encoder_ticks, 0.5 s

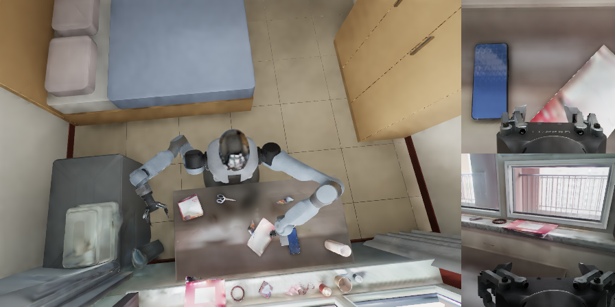R joints -93 71 102 117 27 -29 -74, 303 -458 271, 90 34 -26, 36 -93 2, 103. L joints 116 48 -56 -110 -153 15 -36, 470 255 65, 27 3 -96, 0 -100 -3, 62. Camera 259 -37 1634, -24 2 -97, 10 100 0
994,2859,3205,3382,2353,1714,1207,103,3372,2596,1406,798,308,2222,1640,62

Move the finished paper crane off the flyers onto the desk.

994,2859,3205,3382,2353,1714,1207,103,3468,2736,1228,712,206,2082,1478,62
